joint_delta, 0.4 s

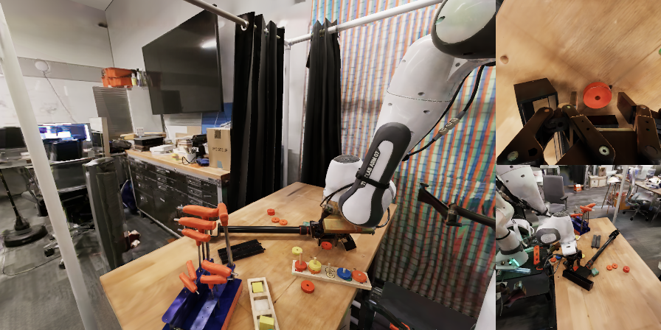R joints -13 4 -16 -158 -28 175 47, 390 -193 17, 15 -15 -98, 75 66 1, 49. Camera 140 457 474, 68 -69 -24, -71 -70 -2

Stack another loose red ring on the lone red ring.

R500502501504501496500496
